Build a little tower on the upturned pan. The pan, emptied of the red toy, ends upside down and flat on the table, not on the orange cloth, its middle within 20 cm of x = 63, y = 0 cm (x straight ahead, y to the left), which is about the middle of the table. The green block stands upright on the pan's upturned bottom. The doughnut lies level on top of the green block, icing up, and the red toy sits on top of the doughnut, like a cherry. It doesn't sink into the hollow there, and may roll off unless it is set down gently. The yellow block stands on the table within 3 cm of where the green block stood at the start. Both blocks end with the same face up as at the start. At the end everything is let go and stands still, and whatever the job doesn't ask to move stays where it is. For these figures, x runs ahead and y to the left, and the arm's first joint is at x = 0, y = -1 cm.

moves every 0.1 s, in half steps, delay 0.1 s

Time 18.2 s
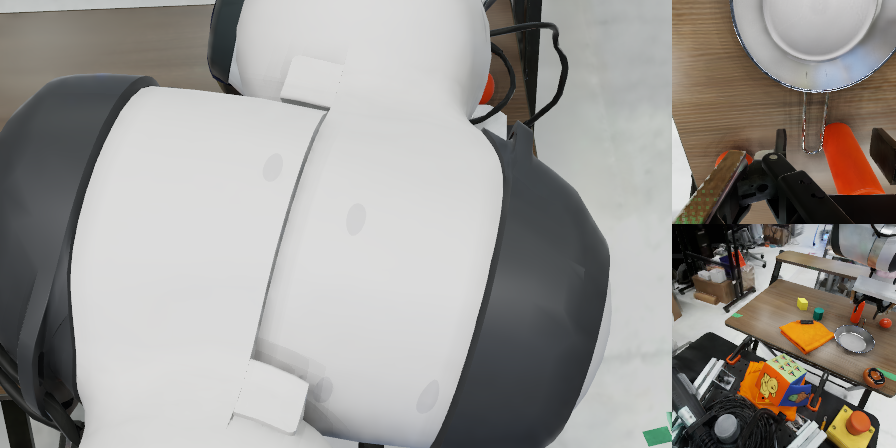C562 R515716392500599517400499500063e495583290

hold
hold
hold
hold
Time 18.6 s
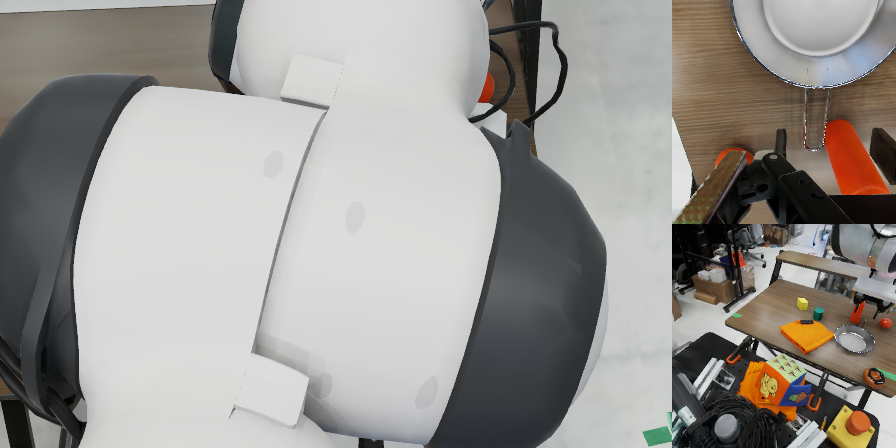C562 R515716393500598517400500501062e495584290

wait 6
R500510497500500500475
R500518497499500498475
R502534496499502498479
R502544499502502499489
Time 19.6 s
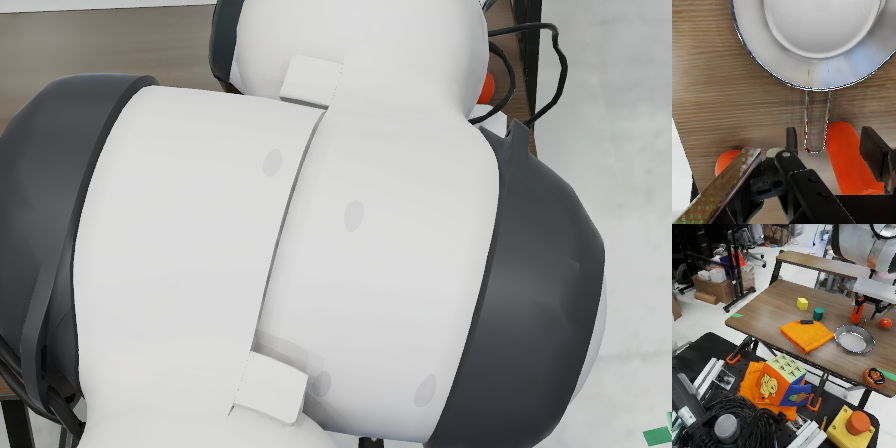C562 R515718392500599516400500501039e495585291

R502544503
R504534505
R505528506
R503522508502502499500
